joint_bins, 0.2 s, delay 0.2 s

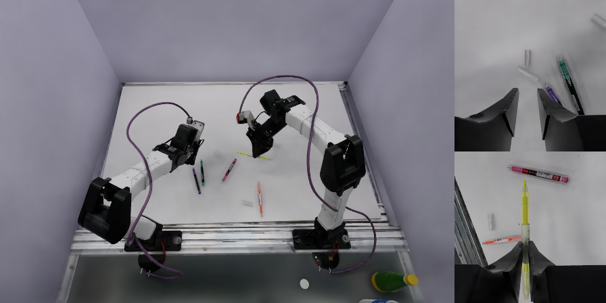R joints 26 109 93 -66 -38 -38, 289 -67 133, -17 60 -78, 88 -26 -39, 9. L joints -27 79 48 -22 -14 -3, 310 192 84, 62 -5 -78, -27 -95 -15, 25. Camera -167 45 951, 49 -1 -87, -1 -100 0

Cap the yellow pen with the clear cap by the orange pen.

129 125 124 131 129 132 0 134 132 131 128 135 129 77
